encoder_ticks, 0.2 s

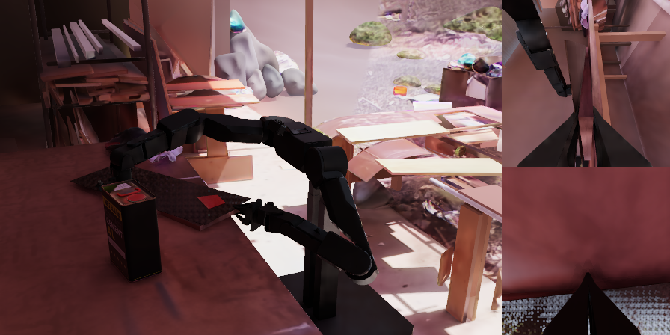R joints -98 9 114 -39 -114 -4 82, 746 -116 15, -2 1 -100, 40 -92 -1, 0. L joints 4 -48 -36 139 -49 -14 -4, 396 69 9, 59 -81 1, 1 -1 -100, 19. Torso joints 180. Base. Camera 998 1723 808, -35 -87 -34, -93 37 0
938,2152,3344,1599,753,2007,2986,0,2096,1506,1636,3626,1495,1886,2001,19,180,0,0,2048

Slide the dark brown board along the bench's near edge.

938,2151,3343,1599,753,2007,2987,0,2051,1434,1683,3609,1529,1961,2042,0,180,0,0,2048
